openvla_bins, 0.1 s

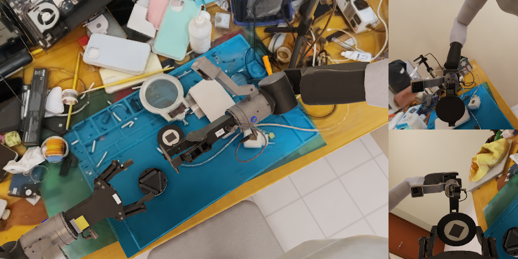R -40 54 658, -83 52 -20, -29 -10 95, 65. L -108 99 641, 82 -51 25, 45 85 26, 69. Camera 810, 0 -32 -95

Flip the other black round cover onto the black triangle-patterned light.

128 128 128 128 128 128 222 119 134 125 124 123 130 255
